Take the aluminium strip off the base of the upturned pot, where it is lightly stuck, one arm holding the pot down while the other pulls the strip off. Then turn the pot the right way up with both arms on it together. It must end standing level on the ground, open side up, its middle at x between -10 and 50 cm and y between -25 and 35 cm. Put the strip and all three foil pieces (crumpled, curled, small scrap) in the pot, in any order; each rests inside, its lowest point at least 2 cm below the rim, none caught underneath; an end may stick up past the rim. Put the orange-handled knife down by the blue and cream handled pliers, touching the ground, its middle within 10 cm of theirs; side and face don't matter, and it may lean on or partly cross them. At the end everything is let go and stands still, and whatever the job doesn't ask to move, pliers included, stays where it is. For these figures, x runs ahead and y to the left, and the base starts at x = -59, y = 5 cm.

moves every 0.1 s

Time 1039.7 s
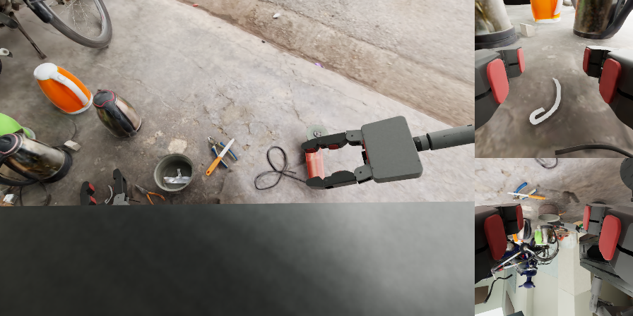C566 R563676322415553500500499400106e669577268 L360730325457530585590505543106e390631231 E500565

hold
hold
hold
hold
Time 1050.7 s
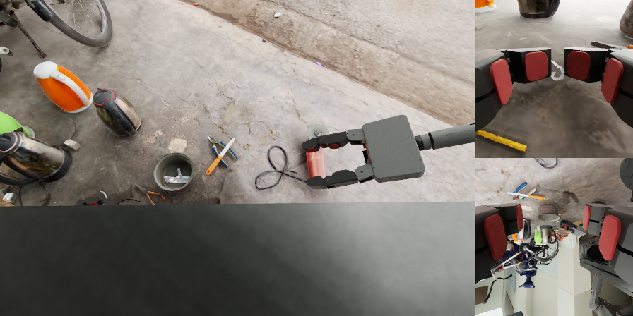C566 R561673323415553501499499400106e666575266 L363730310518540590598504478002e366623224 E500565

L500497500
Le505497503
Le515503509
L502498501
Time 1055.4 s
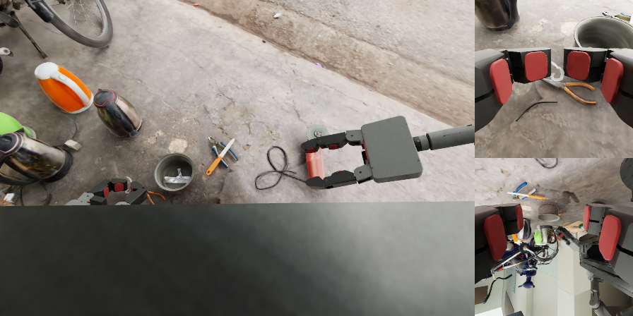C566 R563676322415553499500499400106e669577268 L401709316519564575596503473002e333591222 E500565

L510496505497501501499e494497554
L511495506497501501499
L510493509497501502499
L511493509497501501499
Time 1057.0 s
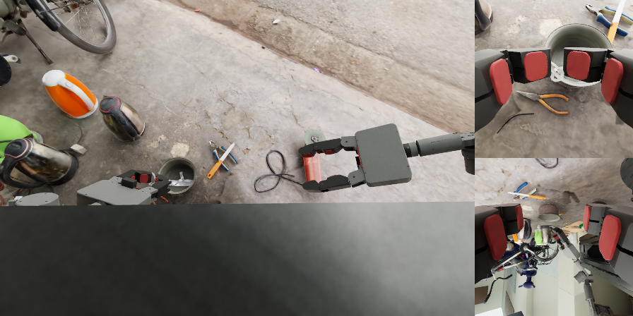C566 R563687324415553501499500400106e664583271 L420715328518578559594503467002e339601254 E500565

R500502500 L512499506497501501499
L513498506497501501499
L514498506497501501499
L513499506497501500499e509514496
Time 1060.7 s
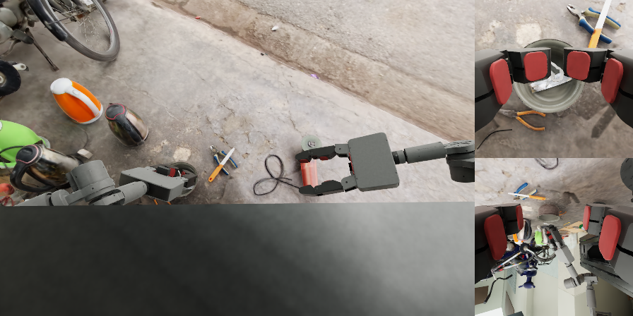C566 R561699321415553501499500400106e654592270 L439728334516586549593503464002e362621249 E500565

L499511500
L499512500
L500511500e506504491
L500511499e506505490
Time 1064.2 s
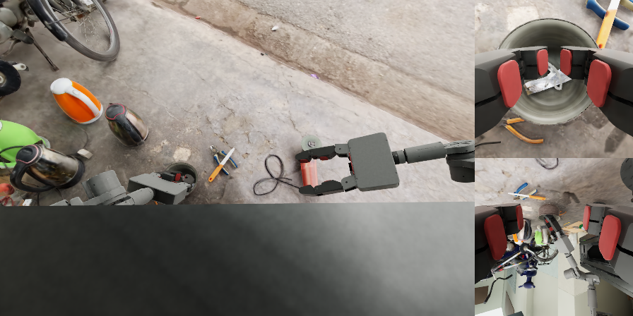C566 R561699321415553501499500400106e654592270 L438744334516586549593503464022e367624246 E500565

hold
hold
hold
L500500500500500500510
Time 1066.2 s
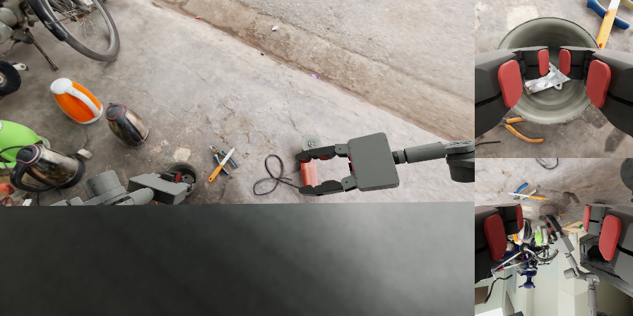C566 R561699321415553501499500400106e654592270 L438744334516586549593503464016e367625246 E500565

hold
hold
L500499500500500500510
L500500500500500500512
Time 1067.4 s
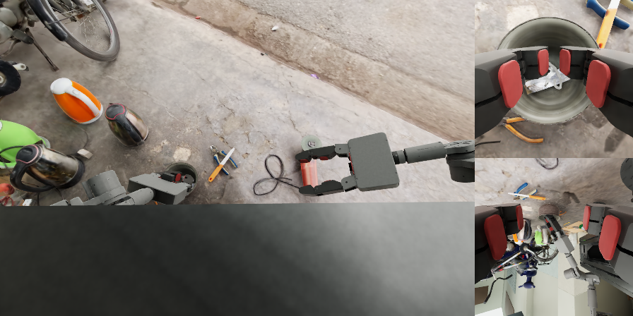C566 R561699321415553501499500400106e654592270 L438744334516586549593503464021e367625246 E500565

hold
hold
hold
L500500500500500500507
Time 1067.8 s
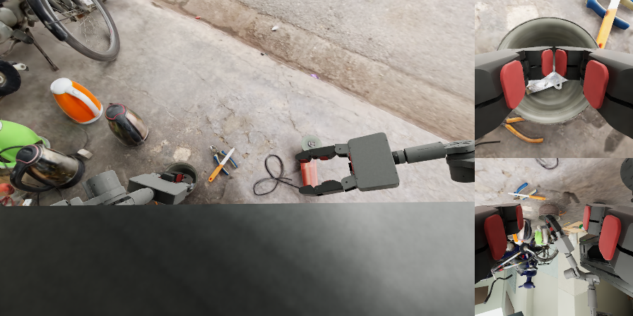C566 R561699321415553501499500400106e654592270 L438744334516586549593503464008e367625246 E500565

L500500500500500500534
L500499500500500500535
L500500500500500500505
L500500500500500500517
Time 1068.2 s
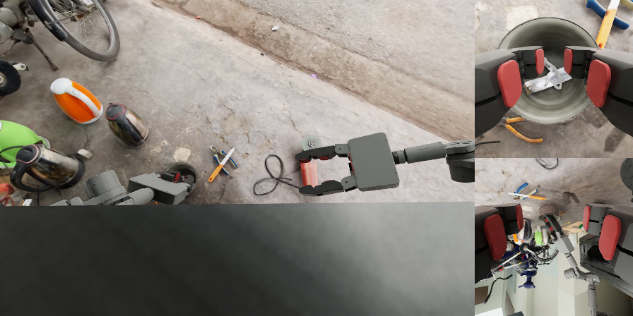C566 R561699321415553501499500400106e654592270 L438744334516586549593503464033e367625246 E500565

hold
L500499500500500500517
hold
hold
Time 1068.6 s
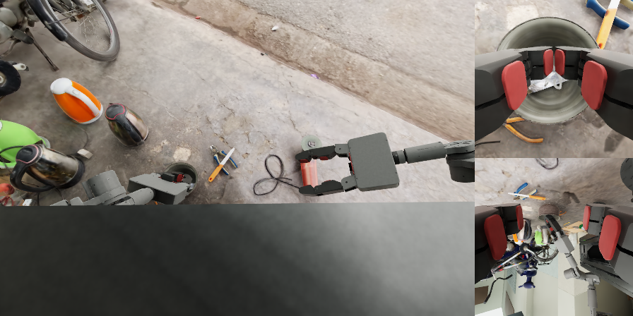C566 R561699321415553501499500400106e654592270 L438744334516586549593503464015e367625246 E500565

L500500500500500500519
hold
L500499500500500500509
L500500500500500500510
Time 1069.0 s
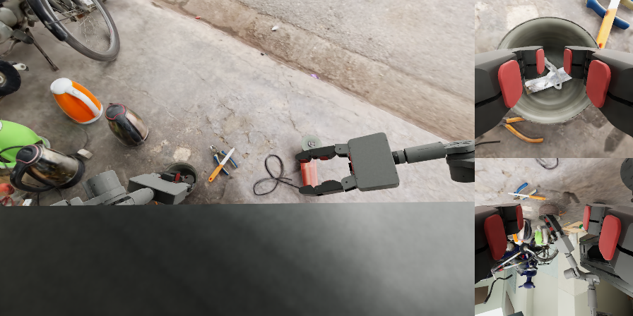C566 R561699321415553501499500400106e654592270 L438744334516586549593503464032e367625246 E500565

hold
L500499500500500500518
hold
hold
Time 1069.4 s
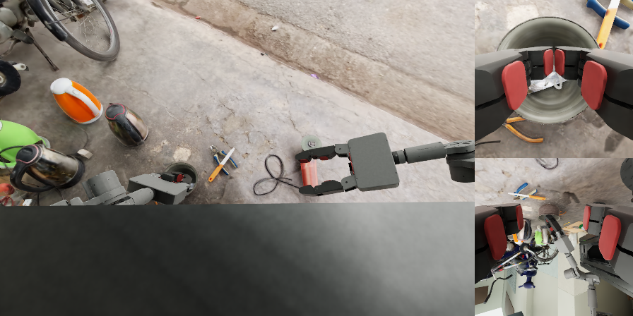C566 R561699321415553501499500400106e654592270 L438744334516586549593503464029e367625246 E500565

L500500500500500500518
hold
L500500500500500500508
L500500500500500500512
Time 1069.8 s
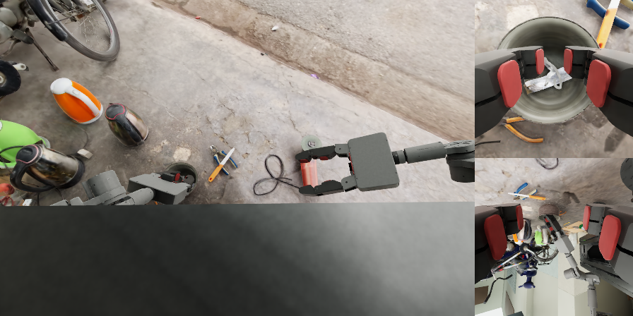C566 R561699321415553501499500400106e654592270 L438744334516586549593503464033e367625246 E500565

hold
L500499500500500500517
hold
hold
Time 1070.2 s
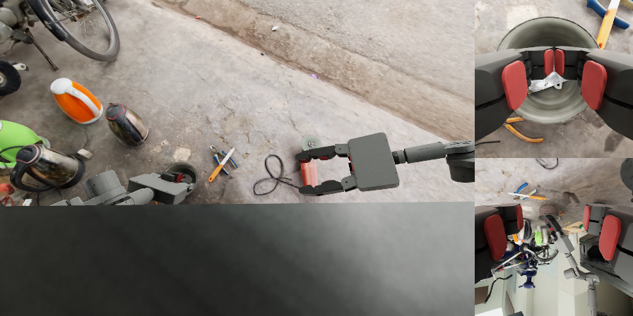C566 R561699321415553501499500400106e654592270 L438744334516586549593503464029e367625246 E500565

L500500500500500500518
hold
L500500500500500500510
L500500500500500500509
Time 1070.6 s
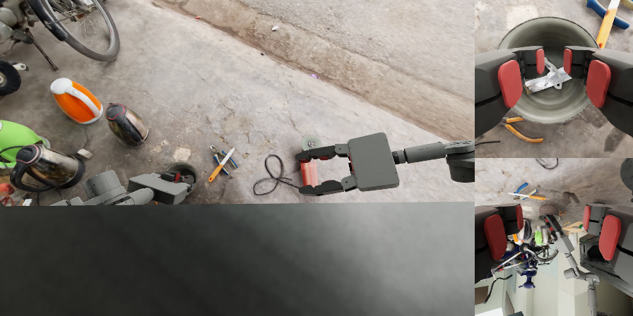C566 R561699321415553501499500400106e654592270 L438744334516586549593503464031e367625246 E500565

hold
L500499500500500500520
hold
hold
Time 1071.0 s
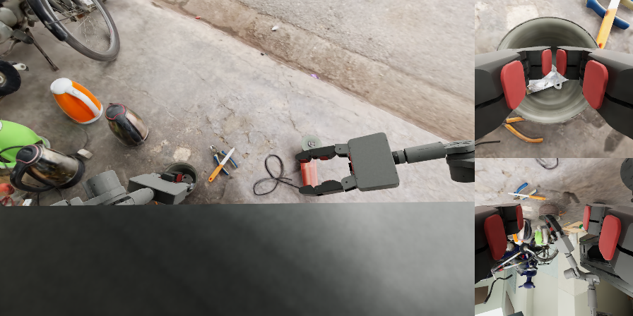C566 R561699321415553501499500400106e654592270 L438744334516586549593503464031e367625246 E500565

L500500500500500500526
hold
L500500500500500500512
hold
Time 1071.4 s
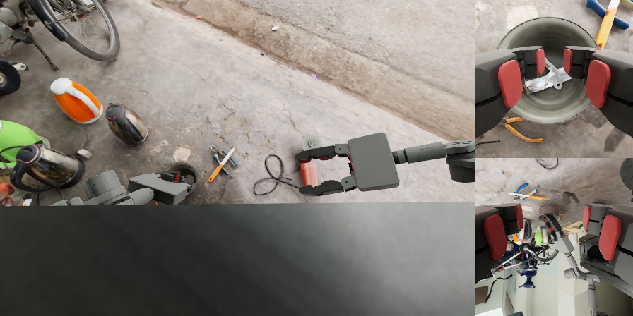C566 R561699321415553501499500400106e654592270 L438744334516586549593503464030e367625246 E500565

hold
L500499500500500500520
hold
hold
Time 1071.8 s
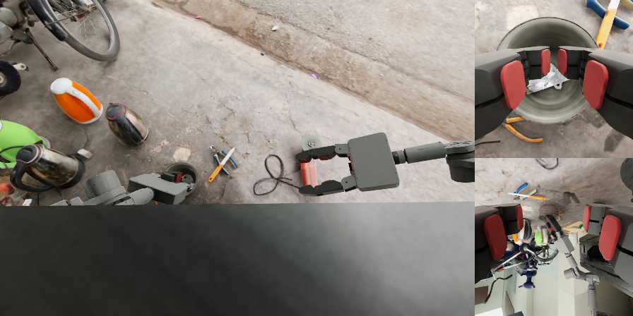C566 R561699321415553501499500400106e654592270 L438744334516586549593503464034e367625246 E500565

L499500500500500500519
hold
L500499500500500500515
L500498500500500500508
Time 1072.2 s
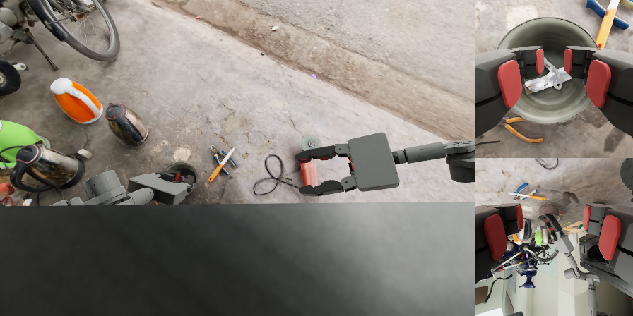C566 R561699321415553501499500400106e654592270 L438744334516586549593503464034e367624246 E500565

L499492499
L499486497500500500525
L498475495500500500505
L497467492500500500513
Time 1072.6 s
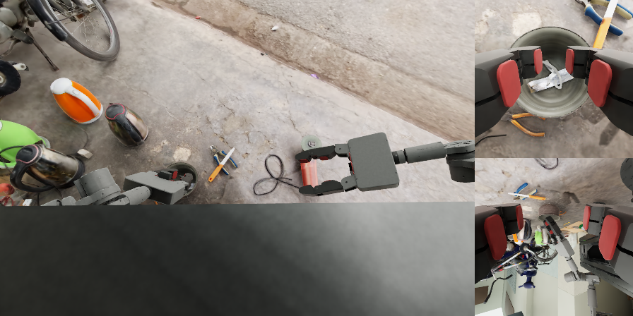C566 R561699321415553501499500400106e654592270 L437736333516585550594503465054e364623245 E500565

L496462490500500500535
L495460488500500500528
L494462488500500501535
L495464488500500501530
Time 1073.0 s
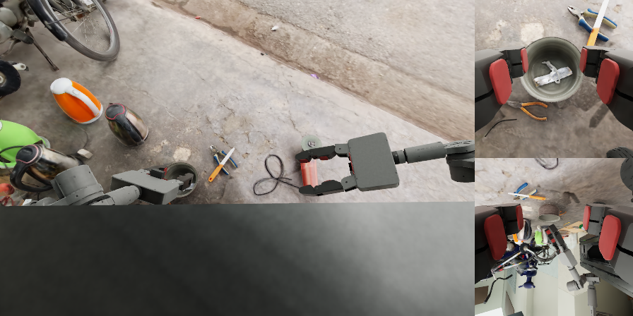C566 R561699321415553501499500400106e654592270 L436722329516585550594503465101e359621243 E500565

L496480492500500500509
L498494497
hold
hold
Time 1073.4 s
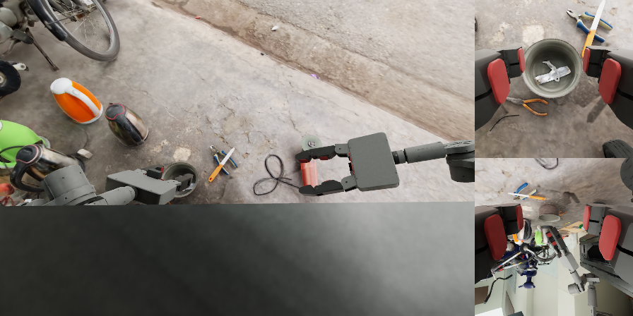C566 R561699321415553501499500400106e654592270 L436716327516585550594503465106e357620243 E500565

hold
B500504494
B500509489
B499513483
B499517481
B500518479
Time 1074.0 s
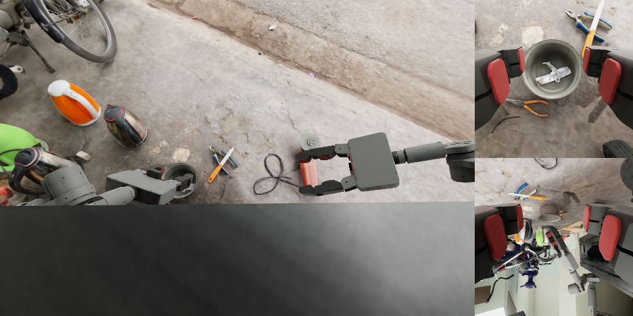C566 R562700320415553501498500400106e655593269 L437717327516585550593503465106e358621242 E500565

B500519478
B500519477
B500519477
B500519477
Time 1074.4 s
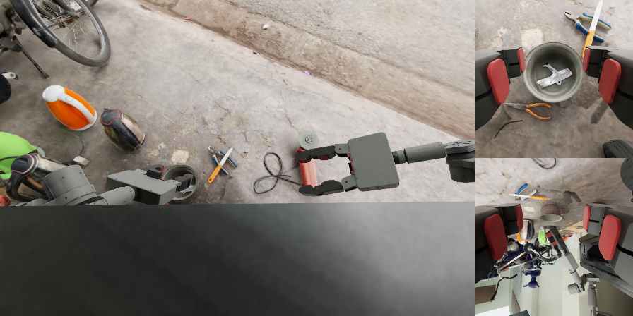C566 R558702321415553501498500400106e651595270 L433719329516585550593503464106e354623244 E500565

B500519477
B500519477
B500519477
B500519477
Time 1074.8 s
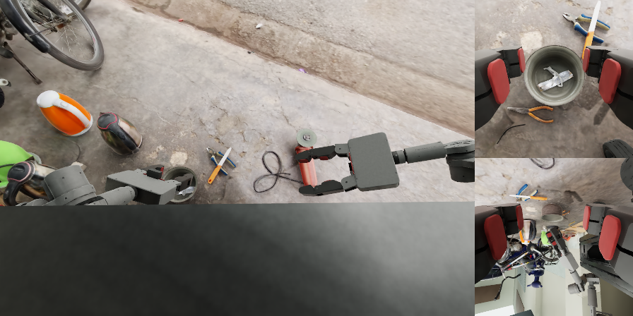C565 R560696322415553501498500400106e654589271 L435714330516585550593503464106e356617245 E500565

B500519477
B500519477
B500519477
B500519477
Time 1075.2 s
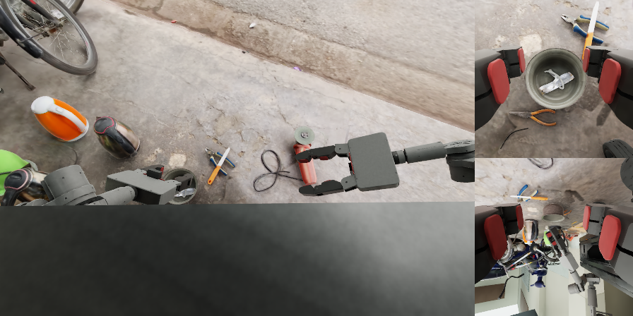C566 R562697321415553500500500400106e656589271 L437714326515585550594503466106e359618241 E500565

B500519477
B500519477
B500519477
B500519477
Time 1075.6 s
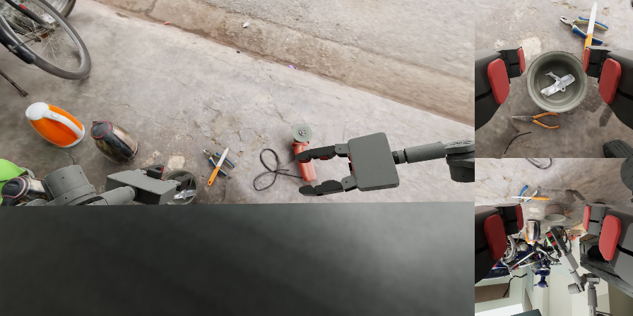C566 R564701325415553501499500400106e658594275 L439718332516585550594503465106e361622247 E500565

B500519477
B500518477
B500518477
B500518477
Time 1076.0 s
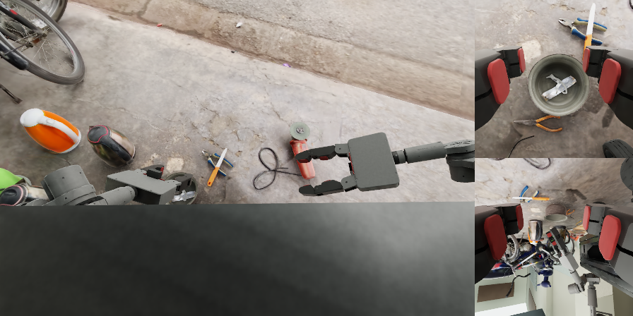C565 R566700325415553500499500400106e661593275 L441717331515585550594503466106e364621246 E500565

B499519477
B499519477
B499519478
B500519478
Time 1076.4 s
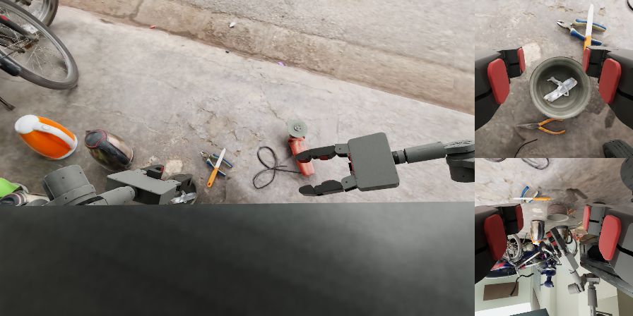C566 R562699324415553500499500400106e657592275 L437716330515585550594503466106e360620245 E500565

B500519477
B500519477
B500519477
B499519477
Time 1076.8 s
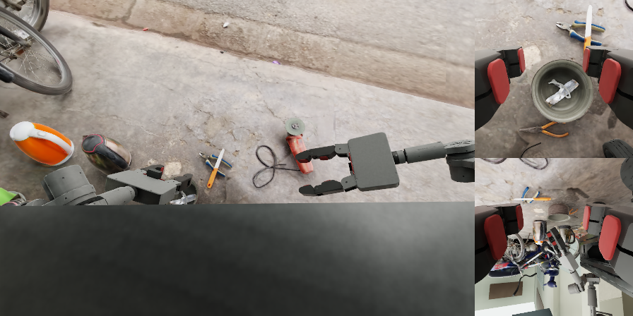C566 R561699323415553500499500400106e655591273 L436716329515585550594503466106e358620244 E500565

B499519477
B499519477
B500519477
B500515483
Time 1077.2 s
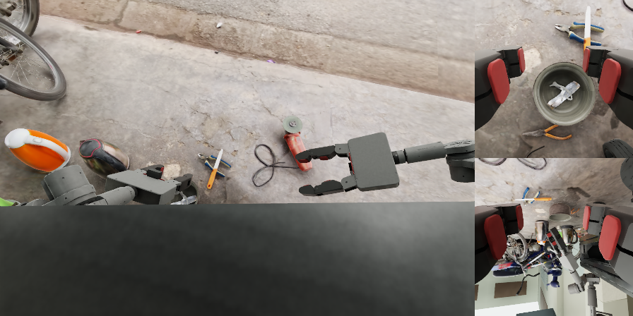C566 R564698322415553501498500400106e657591272 L439716330516585550593503464106e360619245 E500565

B500510489
B500506493
hold
hold
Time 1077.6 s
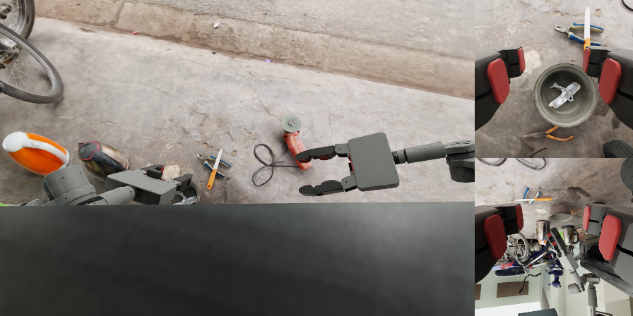C565 R559700325415553500500500400106e654593275 L434717330515585550594503466106e357621244 E500565

hold
hold
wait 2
L496499497498496500500
L491498493497492501500
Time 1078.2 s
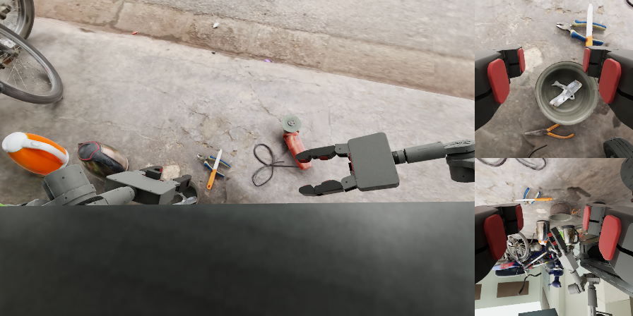C565 R559700325415553500500500400106e654593275 L432718329513586549595504469106e357621244 E500565

L493498494498494501500
L493498494498495500500
L490497492498493500500
L489497490498492501500e497495520
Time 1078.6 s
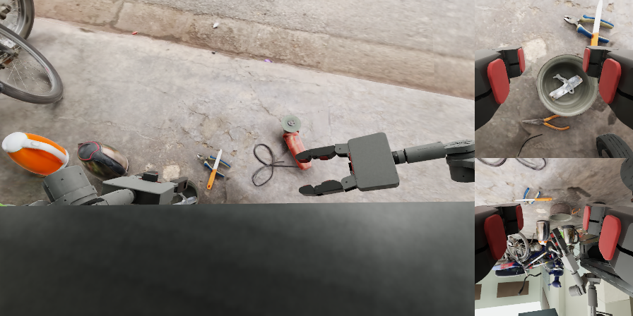C565 R559700325415553500500500400106e654593275 L429718324508588546598502478106e359622245 E500565

L489498489497492501500e496493526
L491497495498494501500
L491497495498494501500
L490497492498492500500
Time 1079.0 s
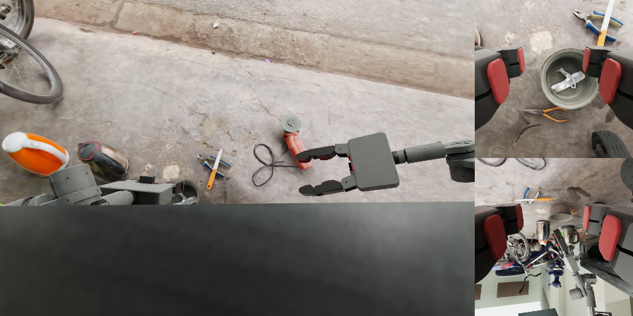C565 R559700325415553500500500400106e653593275 L426717321503590544599503489106e358620254 E500565

L489497492498492500500
L488497492498493500500
L491497494499494500500
L491497492498493500500e502496507
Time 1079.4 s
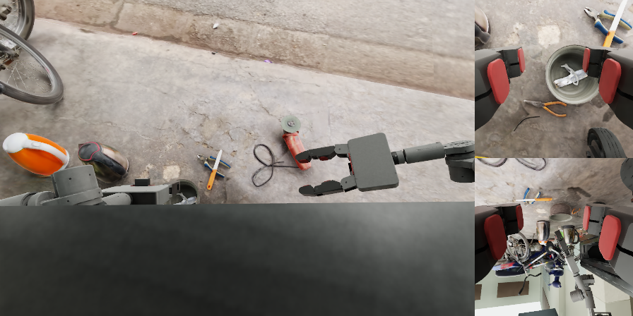C565 R559701325415553500500500400106e653593275 L421717317498591542600502499106e357618259 E500565

L490498491498492500500e503497505
L489498491498492500500
L490497491498492500500
L491497492498494500500
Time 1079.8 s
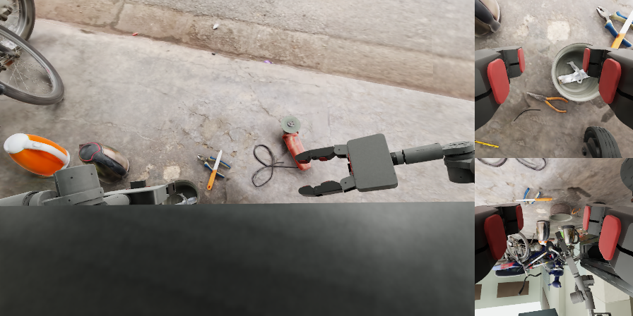C566 R560700321415553500500500400106e652593271 L417715311493592539599503510106e359616256 E500565

L491497492499493500500
L490498491499492499500
L489498490499493499500
L489498490499493500500
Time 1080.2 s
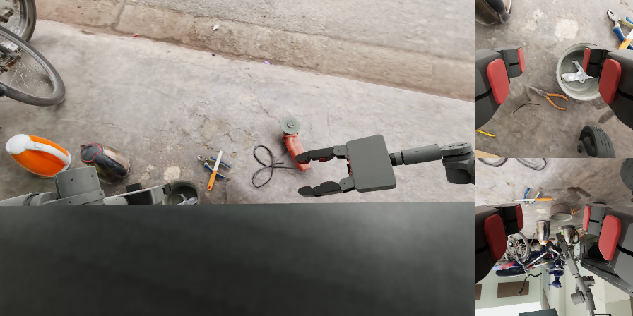C566 R560702321415553500500500400106e651594272 L414717307490592537598502521106e359617255 E500565

L490498491498493500500
L491498491499493499500
L490498490499492499500e499496500
R500502500 L489498490499492500500e499496494
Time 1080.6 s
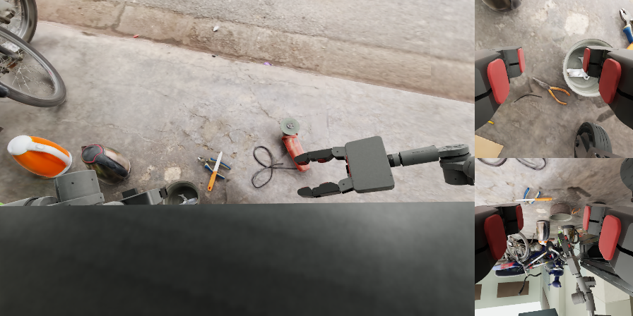C566 R562704323415553500500499400106e651596274 L412719304487593534595502532106e361617254 E500565

L489498490499492500500e501498499
R500502500 L490499492499493500500
R500502500 L490499491499493499500
L490498490500492499500
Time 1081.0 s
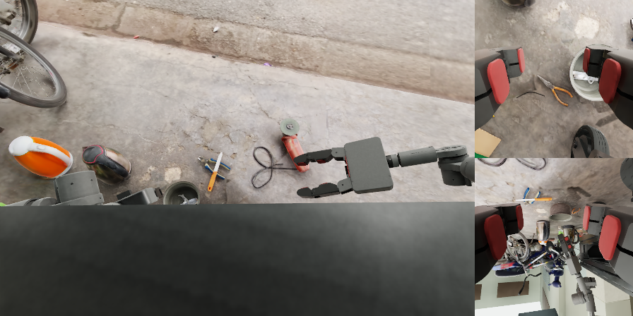C566 R563707325415553501499499400106e650598276 L408720304484593532591502541106e361619256 E500565

L490499490499492500500
L489499490499493500500e499497497
L490499490500493500500
R501502500 L490499490500493499500
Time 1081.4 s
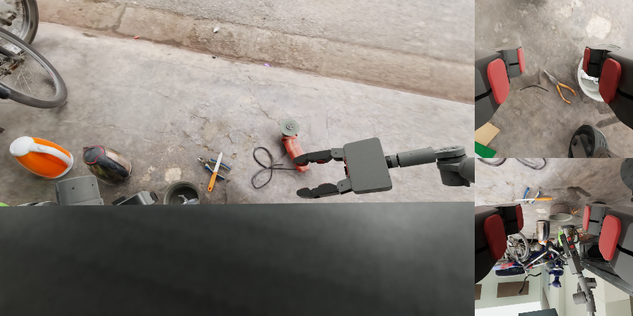C566 R563708325415553501499499400106e649599276 L404722299481594529586502551106e360619255 E500565

L490499490499492499500
L489499491500492500500
L490500489500492500500
L490499490500493500500
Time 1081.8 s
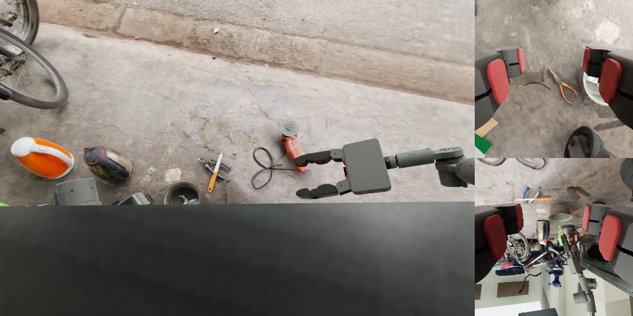C566 R564709320415553500499499400106e648601272 L401723290478594526579502561106e360618249 E500565

L490499491500493500500
L489500490500492500500e497497496
L490500490500492500500
L490499490500492500500
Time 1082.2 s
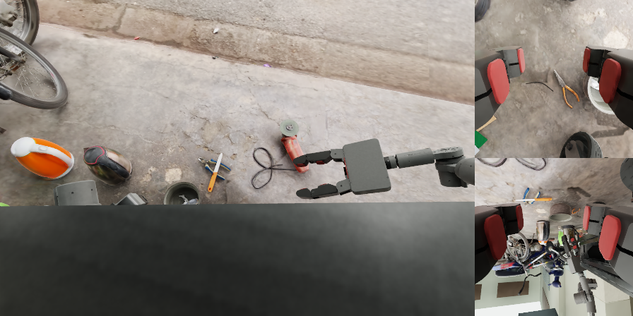C566 R564709320415553500499499400106e648601272 L397723288474593525572502570106e360618249 E500565

L491499491500493500500
L490500491500493500500e497496496
L490500490500493500500e496496496
L490500489501492500500
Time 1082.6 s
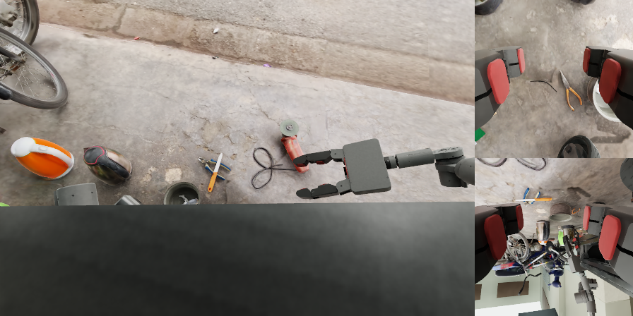C566 R564709320415553500499499400106e648601272 L393723283471593522564502577106e359618248 E500565

L490499489501492500500
L491499491500493500500
L491500491500493501500
L490500490501492501500
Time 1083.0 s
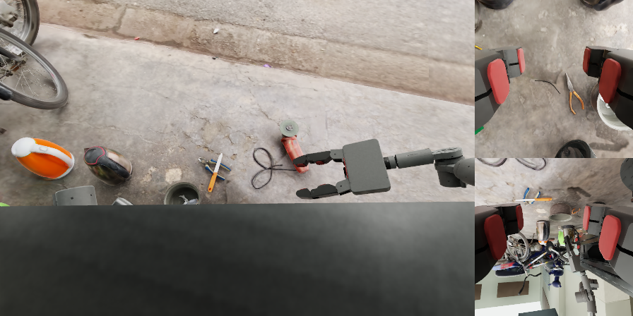C566 R564710320415553500499499400106e647602272 L389724279468593519555502583106e359619246 E500565

L490500489501492501500
L491500490501492501500
L491500491500493501500
L491500491500493502500e504505485
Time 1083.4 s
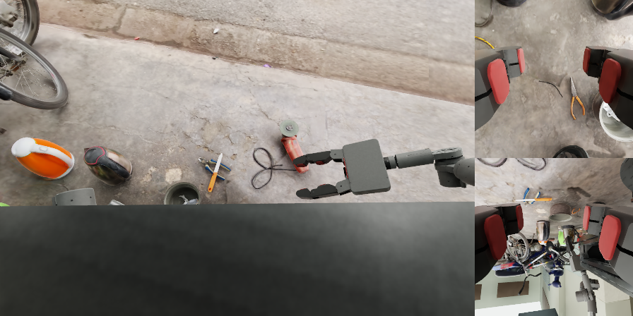C566 R564710320415553500499499400106e647602272 L386724276465592517547501588106e359619244 E500565

L491501490501493502500e506506481
L491501488501493502500
L490500489500492502500
L491500490500493501500
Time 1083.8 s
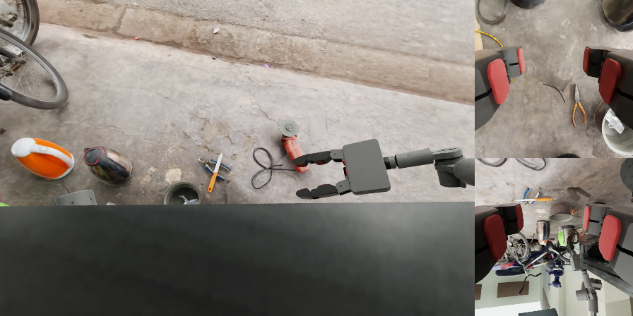C566 R564710320415553500499499400106e647602272 L381724271460591513536502593106e361621237 E500565

L492500491501493501500e505504480
L491501489501493502500e508506475
L490501488500492502500
L491501489500492502500
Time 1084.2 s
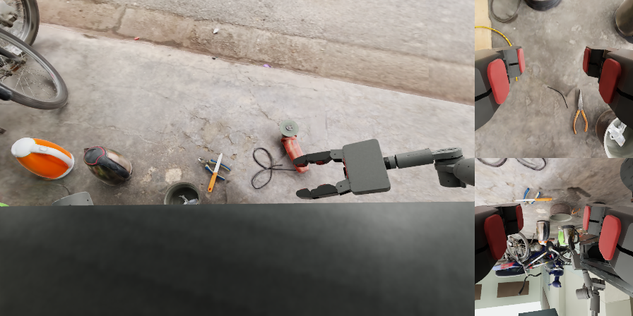C566 R564710320415553500499499400106e647602272 L378725266457590509525502597106e363623230 E500565

L490500490501493502500e509504478
L490500489500493502500e510504474
L491501487500493502500
L491501489500493502500
